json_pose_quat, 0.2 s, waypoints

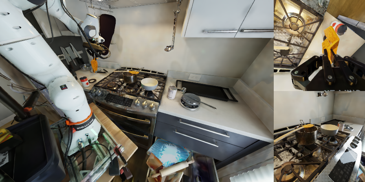R 347 461 327, -4 39 -92, -74 60 29, 13. Camera -13 -456 570, 58 56 -59, 68 -73 -2
{"arm": {"position": [0.347, 0.461, 0.327], "rotation": [0.060, -0.402, 0.894, 0.189], "gripper": 0.013}}

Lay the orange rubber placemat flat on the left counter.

{"arm": {"position": [0.332, 0.498, 0.322], "rotation": [0.059, -0.413, 0.892, 0.176], "gripper": 0.000}}
